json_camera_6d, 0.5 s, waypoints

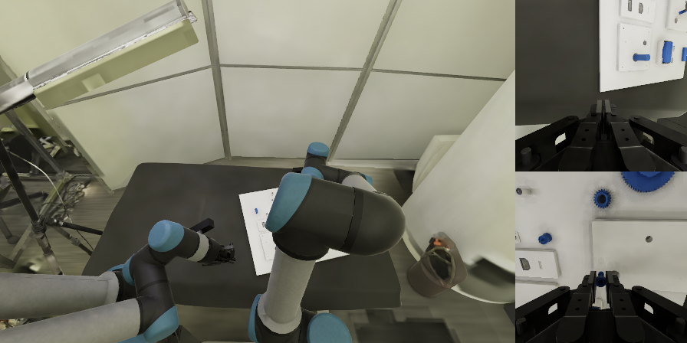R 193 152 1049, -9 80 59, 97 -7 24, 11. L -90 292 815, 50 47 73, 83 -49 -26, 1. Camera 959, 2 -66 -75
{"right": {"position": [0.193, 0.152, 1.049], "rotation": [-0.238, -0.591, 0.771, 0.967, -0.072, 0.244], "gripper": 0.011}, "left": {"position": [-0.090, 0.292, 0.815], "rotation": [-0.235, -0.734, 0.637, 0.833, -0.490, -0.257], "gripper": 0.001}}

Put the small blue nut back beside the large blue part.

{"right": {"position": [0.244, 0.116, 1.100], "rotation": [-0.249, -0.505, 0.826, 0.960, -0.018, 0.279], "gripper": 0.000}, "left": {"position": [-0.090, 0.292, 0.816], "rotation": [-0.236, -0.733, 0.638, 0.832, -0.491, -0.257], "gripper": 0.000}}
